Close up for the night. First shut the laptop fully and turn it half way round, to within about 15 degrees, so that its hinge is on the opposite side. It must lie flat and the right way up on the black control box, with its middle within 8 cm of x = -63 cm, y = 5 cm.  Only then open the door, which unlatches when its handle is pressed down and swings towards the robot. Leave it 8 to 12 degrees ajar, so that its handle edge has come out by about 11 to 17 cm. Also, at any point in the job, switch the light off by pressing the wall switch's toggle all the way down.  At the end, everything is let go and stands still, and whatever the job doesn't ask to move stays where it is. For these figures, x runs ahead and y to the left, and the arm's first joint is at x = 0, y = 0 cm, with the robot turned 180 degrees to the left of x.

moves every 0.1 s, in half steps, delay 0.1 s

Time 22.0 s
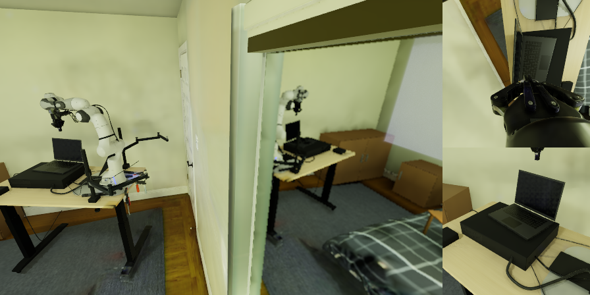C522 R110647729501600501488501401000e218596684

R477554551
R469558558e478526544
R464558561500504506500e478530550
R463562571502506507500
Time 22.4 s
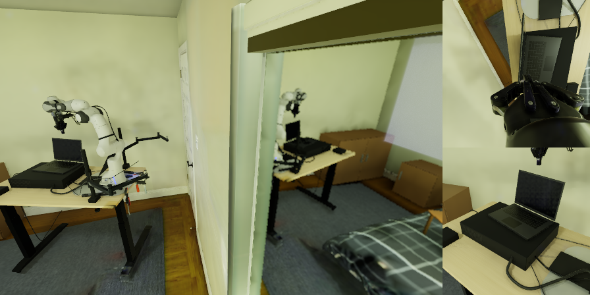C522 R109656735503600498487499401000e215599688

R468548562503506505500
R466554558505506504500
R463558555505504504500
R461568561506504505500
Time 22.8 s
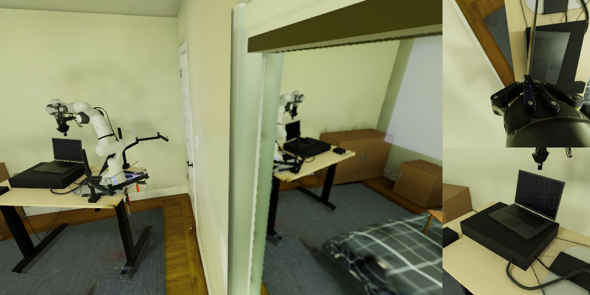C522 R107663743502600497485498401000e213603693

R467552551506504505500e482532540
R470558519505502504500e494518526
R472560489505502504500
R475556476505504504500
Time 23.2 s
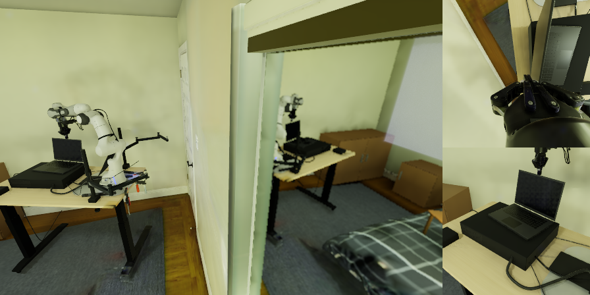C522 R103673747502600497485498401000e210606697

R478536449506504505500
R482516432507504504500
R486500433507504504500
R488496419506504502500
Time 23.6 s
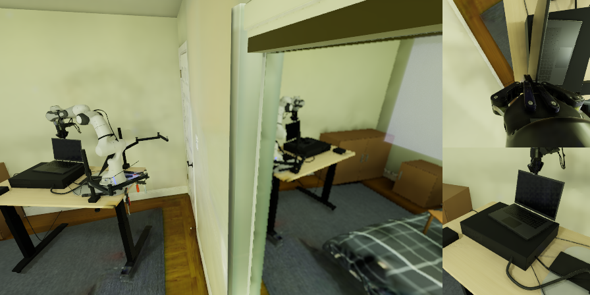C522 R100678741502600497484497401000e209607696

R487498407506504502500e525470477
R489502414506504502500e526472482
R489508412506504505500
R490514410506504505500
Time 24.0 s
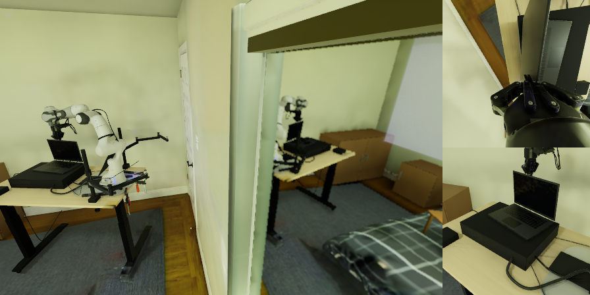C522 R098677729502600498484498401000e210605693

R492514423505504504500
R493522418505502504500
R492528414506502505500
R494530421507502504500
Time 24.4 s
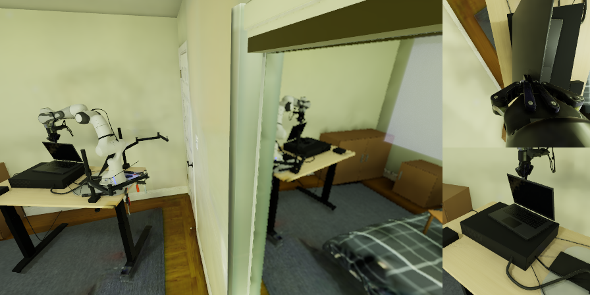C522 R095679716502600497484497401000e210603691

R492538420507504504500e513486490
R493544418507504504500e512490495
R494542430505504504500
R493552434505502504500
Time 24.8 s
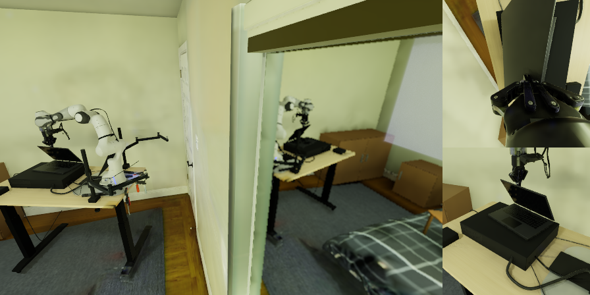C522 R094684704502600498484499401000e210603689

R489560436503502505500
R490560444503504505500
R488568443505504504500
R488576443505502504500
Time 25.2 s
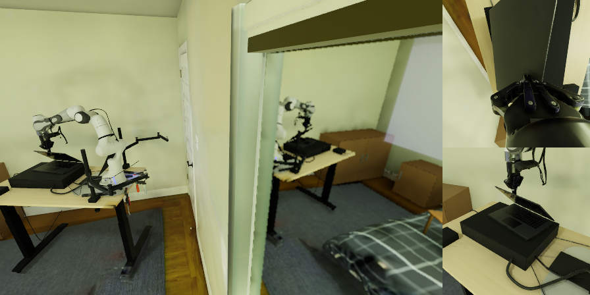C522 R093691696502600498484498401000e209603688

R489570448505502504500e490514512
R489578451505502504500e487518518
R488582453503504505500
R488574461502504507500
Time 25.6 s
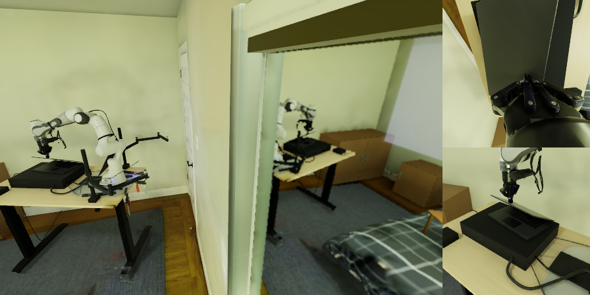C522 R092702688503600499484500401000e206606689

R490580465502502507500
R491576471502502507500
R492566475503502505500
R493560478503502505500e487520521
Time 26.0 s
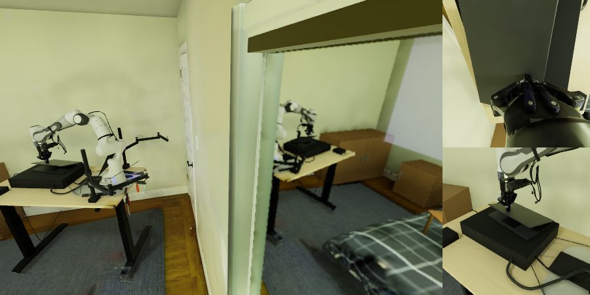C522 R091713684503600498484499401000e203610690

R493552481503502505500e492520522
R491544482502502507500
R493532486501502508500
R493526489501502508500
